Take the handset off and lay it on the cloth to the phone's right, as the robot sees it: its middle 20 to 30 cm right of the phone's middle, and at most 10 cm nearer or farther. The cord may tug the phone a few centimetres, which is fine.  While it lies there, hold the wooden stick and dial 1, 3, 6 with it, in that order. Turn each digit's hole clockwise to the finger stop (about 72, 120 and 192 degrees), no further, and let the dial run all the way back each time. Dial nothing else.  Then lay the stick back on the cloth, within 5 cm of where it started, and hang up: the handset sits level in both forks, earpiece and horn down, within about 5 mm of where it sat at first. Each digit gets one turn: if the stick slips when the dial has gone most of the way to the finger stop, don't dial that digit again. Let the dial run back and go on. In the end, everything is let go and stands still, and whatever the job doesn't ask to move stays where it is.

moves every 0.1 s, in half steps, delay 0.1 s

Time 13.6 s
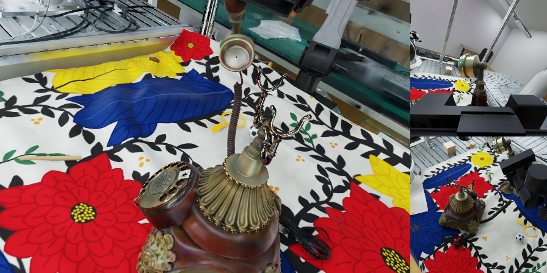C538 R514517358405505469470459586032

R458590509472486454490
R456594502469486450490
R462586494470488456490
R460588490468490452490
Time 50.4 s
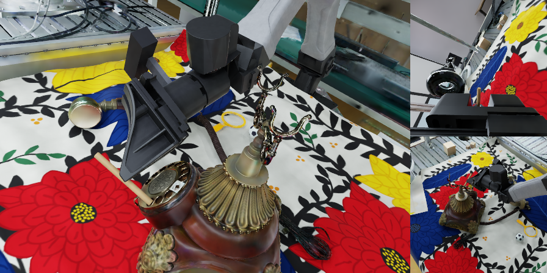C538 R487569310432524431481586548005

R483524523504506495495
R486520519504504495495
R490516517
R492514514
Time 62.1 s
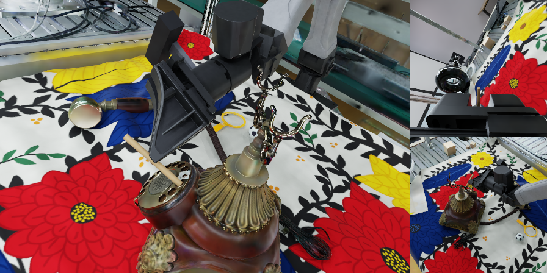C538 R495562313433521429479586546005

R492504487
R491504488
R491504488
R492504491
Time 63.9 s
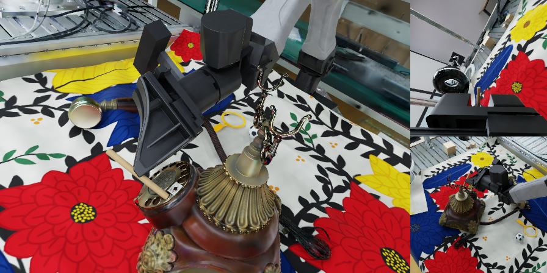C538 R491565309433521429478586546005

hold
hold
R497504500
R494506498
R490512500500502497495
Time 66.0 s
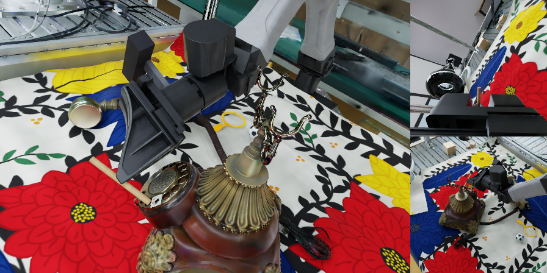C538 R486570310432524431482586548005

R486516522504504498495
R493512517
R495508514
R496508512
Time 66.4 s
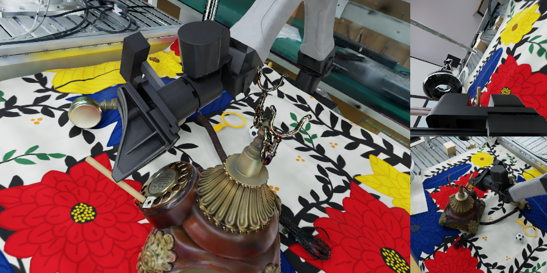C538 R485571312431525432483586548005

R496508512
R496508512
R496508512
R498506509
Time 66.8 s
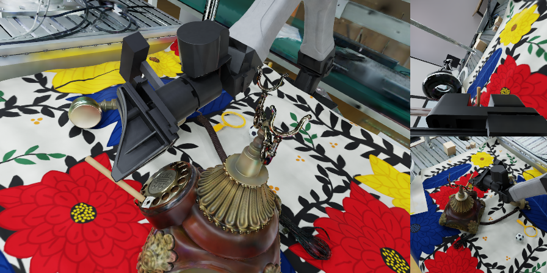C538 R484572313431525432483586549005

R499504504
R500502503
R499504504
R500502503
R500502503
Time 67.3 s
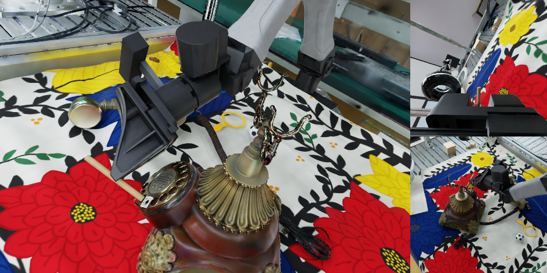C538 R484572313431525432483586549005

hold
hold
hold
hold
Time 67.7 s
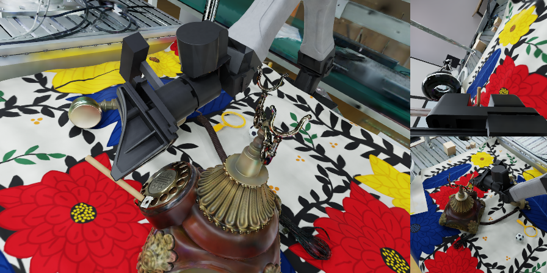C538 R484572313431525432483586549005

R497490498499500502495
R494480495496500505495
R490466490492500507495
R487452488490500510495
R483440485489500512495
R482428484487500515495
R482428484487500515495
R482428484487500515495
R482430484487500515495
R482428484485500514495
R485432484486500512495
R489438485486500509495
R496448485488500509495
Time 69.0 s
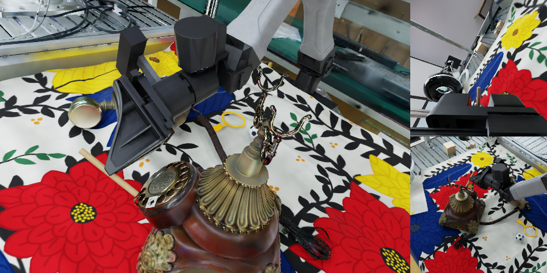C538 R482569313430522432481586548005

R501460488490500507495
R503466490491500506495
R504470491492500504495
R505476494493500502495
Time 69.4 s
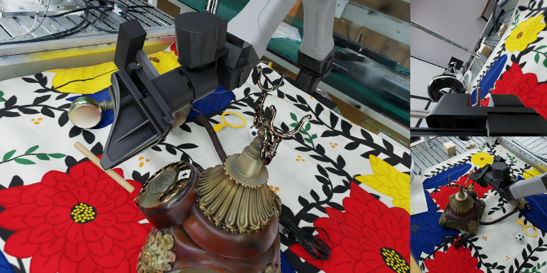C538 R481566312429519432479586546005

R501480498
R501490498
hold
R503510500
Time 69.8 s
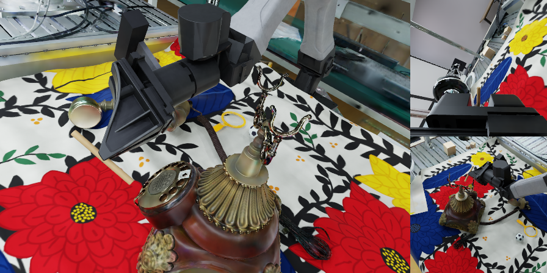C538 R481562312429515431477587543005

R503510500
R503510500
R503510500
R503510500
R503510500
R503510500
R502510501
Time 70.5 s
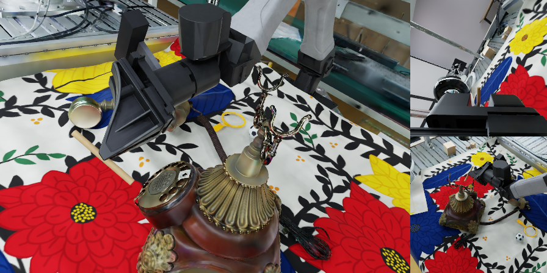C538 R481562312429515431477587543005

R500510503
R500510503
R500510503
R507500510
R514492518503502500495
R522484524503502502495
R526472529
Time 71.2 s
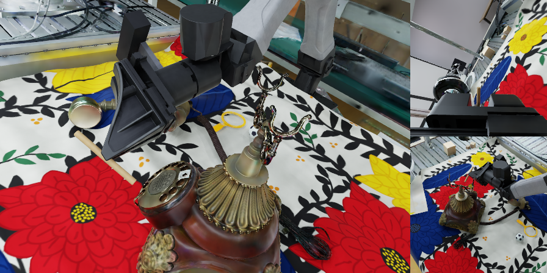C538 R482562313429516432478587544005

R527464527501502506495
R529464528500504507495
R528470530501504508495
R528474530501504508495
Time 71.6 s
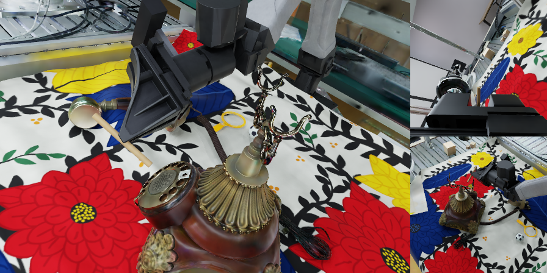C538 R486558317428516433478587544005

R526472529501502508495
R525468531500502510495
R525466531500502510495
R528468530500504510495
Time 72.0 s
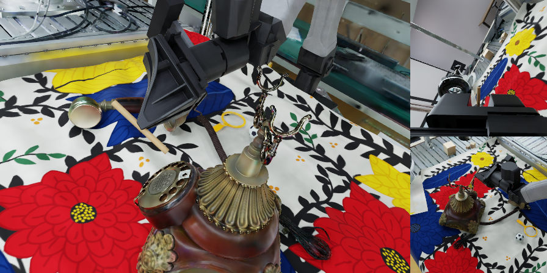C538 R490555321426516434478587545005

R528472530500504510495
R529474531500502510495
R519496519502500507495
R508512506504500505495
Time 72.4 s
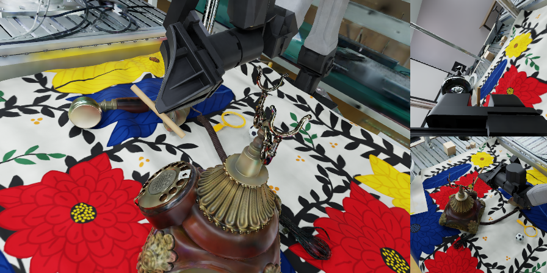C538 R495551325425514435477586545005

R501520498
R502530497506498502495
R501538496507498500495
R501546496508498499495
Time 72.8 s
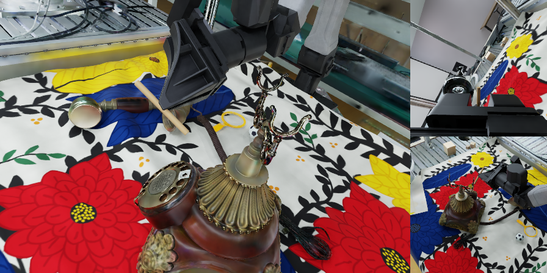C538 R495550325425513435476586545005

R499546494508498499495
R499550494510498497495
R500548493508498499495
R500544493508498499495
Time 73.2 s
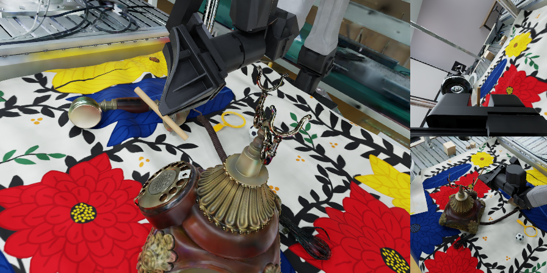C538 R496553325425514435477586546005

R499542492508498499495
R498538493507498500495
R495534496507500500495
R495530496
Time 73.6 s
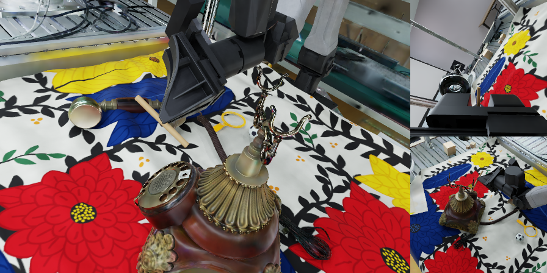C538 R496555324426516435478586547005

R495528496
R496528495
R496526495
R498522496
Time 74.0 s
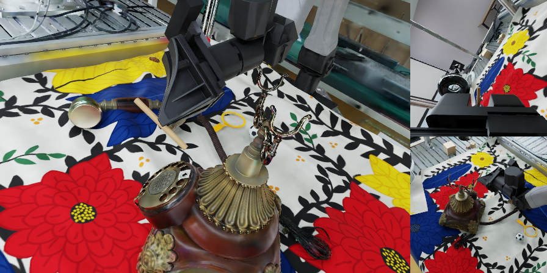C538 R496557324426517435478585548005

R497508498
R497496498
R497492498
R497492498
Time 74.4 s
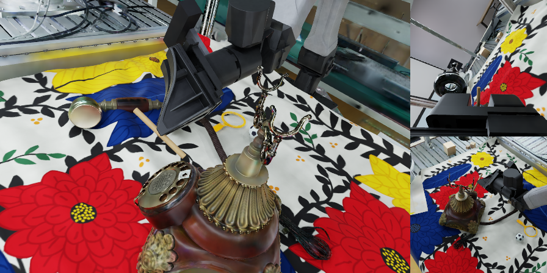C538 R496559324426518435478584549005

R498496499
hold
hold
hold
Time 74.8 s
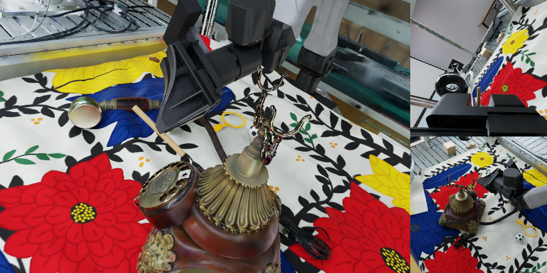C538 R495558324426517435477584549005

R500504497
R499508494
R499512494501498498495
R502514494
R502512497502498497495
R502510497
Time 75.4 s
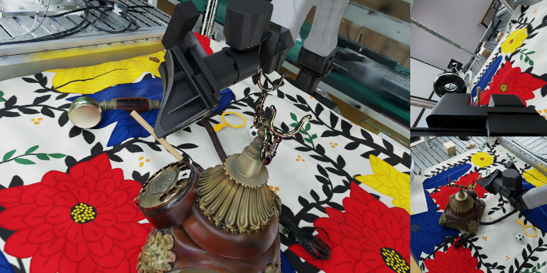C538 R495561323426518436478584550005

R502510497
R502514497
R504518498502498497495
R504514498
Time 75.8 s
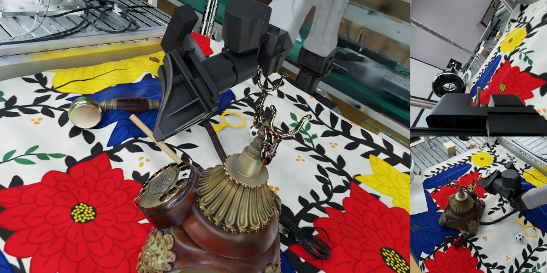C538 R495562323426519436478584550005

R504508498
R504506498
R504506498
R504506498
R504506498
R504506498
R504506498
R504506498
R504506498
R504506498
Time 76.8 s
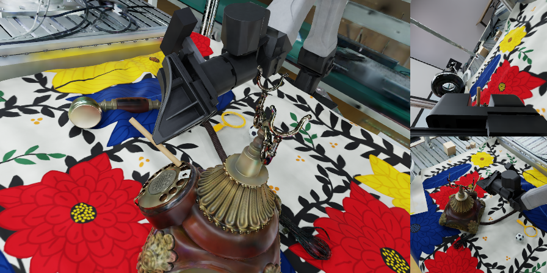C538 R495563323426519436478584550005

R503506500
R503506500
R503506500
R502506501
R502504501
R502504501
R503504500
R504504498502500497495
R506506499
R507506498
R507506498
R506506499
R506506499
R506506499
R506506499
R506506499
R506506499
R506506499
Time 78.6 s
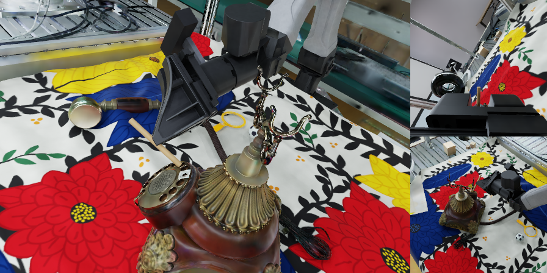C538 R495563323425519436478584550005

R506506499
R506504499
R506504499
R506504499
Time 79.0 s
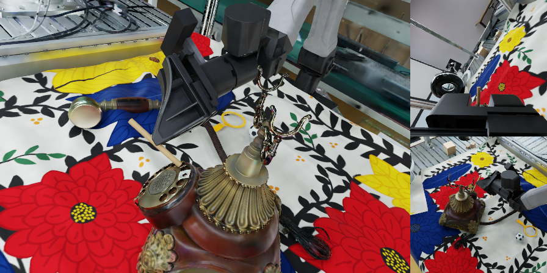C538 R495563323425519436479584551005

R506504499
R506504499
R505500496500496497495
R506498492
R509494487498494496495
R513492485495494496495
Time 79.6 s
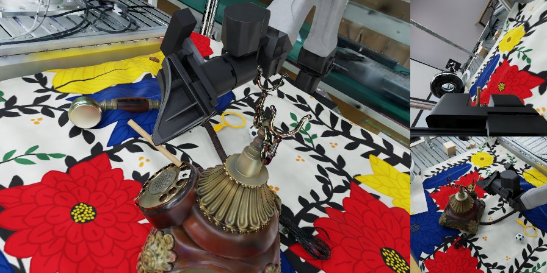C538 R495563323425520437480584551005

R515488483494494498495
R517486480492494497495
R517486480492494497495
R517484480491492498495
